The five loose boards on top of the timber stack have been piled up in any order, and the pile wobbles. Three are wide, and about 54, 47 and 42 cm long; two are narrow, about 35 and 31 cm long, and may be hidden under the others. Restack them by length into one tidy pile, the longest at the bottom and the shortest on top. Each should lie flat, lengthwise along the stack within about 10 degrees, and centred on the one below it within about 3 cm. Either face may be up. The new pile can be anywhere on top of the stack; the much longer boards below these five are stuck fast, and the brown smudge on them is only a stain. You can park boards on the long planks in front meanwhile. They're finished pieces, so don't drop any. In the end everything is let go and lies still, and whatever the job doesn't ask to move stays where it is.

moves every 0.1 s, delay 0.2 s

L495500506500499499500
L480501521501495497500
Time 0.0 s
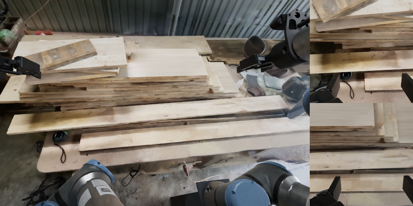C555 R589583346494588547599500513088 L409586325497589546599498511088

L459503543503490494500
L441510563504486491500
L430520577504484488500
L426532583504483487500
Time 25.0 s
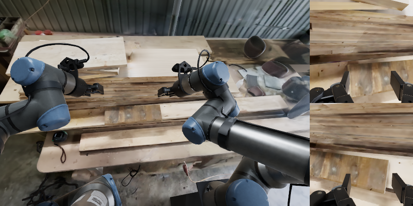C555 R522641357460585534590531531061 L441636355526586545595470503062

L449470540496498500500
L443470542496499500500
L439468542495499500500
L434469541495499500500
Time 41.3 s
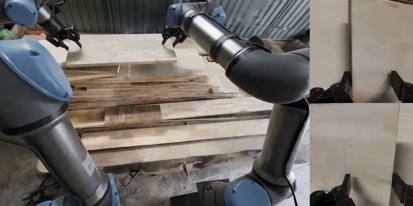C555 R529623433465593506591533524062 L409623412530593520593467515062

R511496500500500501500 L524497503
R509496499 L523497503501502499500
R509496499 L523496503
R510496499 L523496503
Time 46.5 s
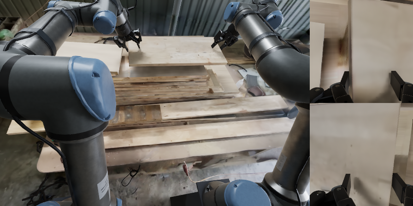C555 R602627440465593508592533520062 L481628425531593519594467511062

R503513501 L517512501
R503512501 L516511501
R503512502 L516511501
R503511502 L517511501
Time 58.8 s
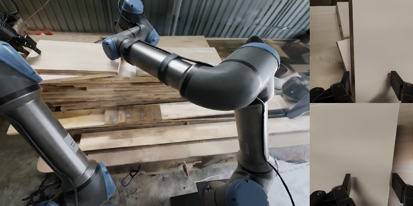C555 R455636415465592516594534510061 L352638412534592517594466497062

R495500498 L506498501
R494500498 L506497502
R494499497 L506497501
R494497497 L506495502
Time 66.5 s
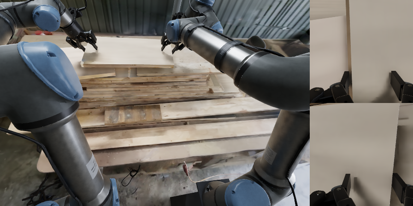C555 R528629427466593514594532513062 L426630419533593519594467501062

R509498501500498502500 L522497501
R511498501 L524497501
R511498501 L524497501
R511498501 L523497502
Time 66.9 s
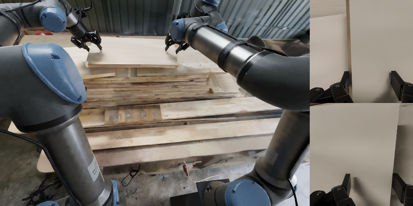C555 R534629428465593514593533514062 L431630420532593519594467502062

R510498501 L523497502500500499500
R510497501 L523497501
R509497501 L522497501
R509497502 L522497501
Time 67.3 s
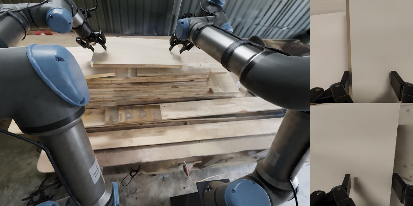C555 R540629429465593514593533514062 L437630420532593519594467502062

R510497502 L523497501
R511497502 L524498501
R511499502500498501500 L524498502
R510499502 L523498502501500499500
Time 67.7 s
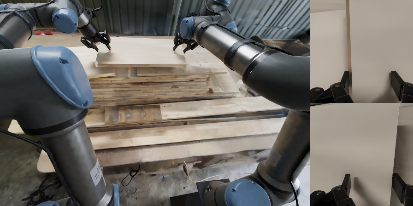C555 R545629430465593514593533514062 L443629421532593519594467502062

R510499502 L523498502
R510500501 L523498501
R509500502 L522497501
R509500502 L522498501
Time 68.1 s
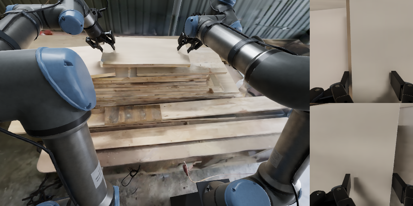C555 R551628431465593514593533515062 L449630422532593520594467503062

R509499502 L522498501
R511499502 L524498501
R511499502 L523498501500500499500
R511500502 L524498502
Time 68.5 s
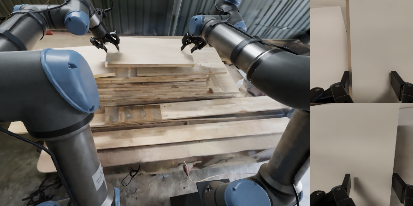C555 R557628432465593514593533515062 L454629422532593520594467503062

R510500502 L523498502
R510500502500498501500 L523498502
R509499502 L521498502
R509500502 L522498502
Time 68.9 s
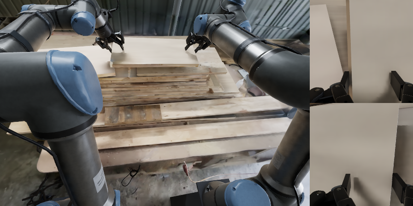C555 R562629433465593514593533515062 L460630422532593519594467504062

R509501502 L522499502
R510502502 L523500501501500499500
R510502502 L523500501
R511502502 L524500501
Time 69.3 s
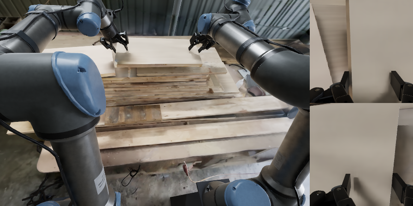C555 R568629434465593513593532516062 L466630423532593520594467504062

R511502502 L524500501
R511502502 L523500502
R506501502 L518499501
R506501502 L518499501
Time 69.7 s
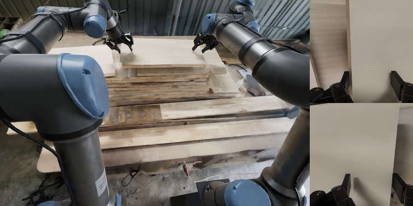C555 R573630434465593513593532516062 L471631423532593520594467504062

R507501502500498501500 L520499501
R510502502 L523500502501500499500
R510502503 L523500502
R510502503 L523500501
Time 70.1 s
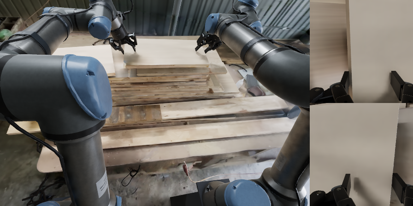C555 R579630435466593513593532517062 L476631424532593520594467504062

R511502503 L524501500
R511502502 L523500501
R506501501 L519499501
R506502502 L518499501
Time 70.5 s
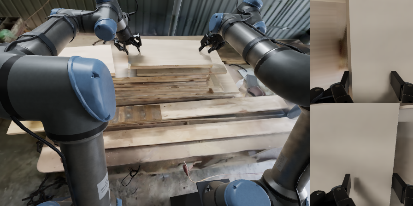C555 R585631436465593513593532517062 L482632424531593520594467505062

R507503502 L519500501500500499500
R510504503 L523501502
R510503502 L523501502
R510503503500498502500 L523501501
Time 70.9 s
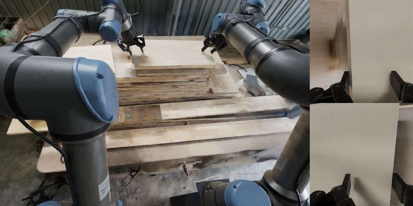C555 R589632437465593513593532517062 L487633425531593520594467506062

R507503502 L520500501
R507503502 L520500501
R508503502 L520500501
R510504503 L523501501
